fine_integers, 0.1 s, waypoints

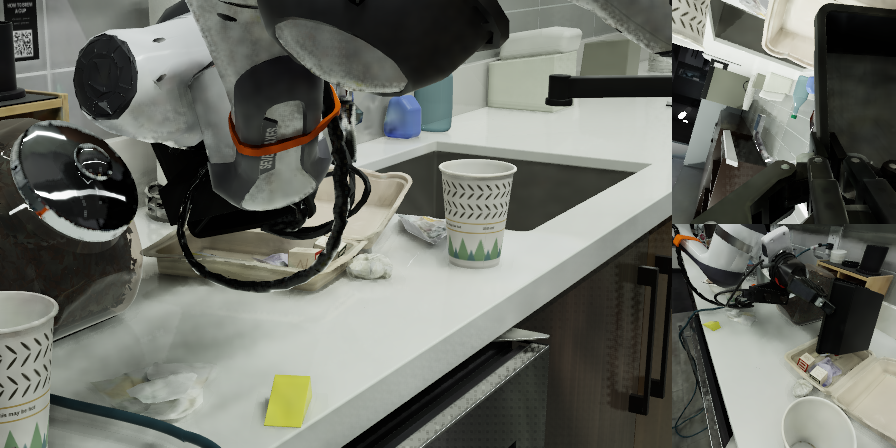R 564 521 170, 95 -18 -26, 10 95 -29, 8. Camera -592 232 366, 95 19 -25, 19 -98 0
56416,52121,17049,-1076,18480,-3511,777

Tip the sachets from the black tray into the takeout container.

56309,51547,17904,-971,18224,-3538,7
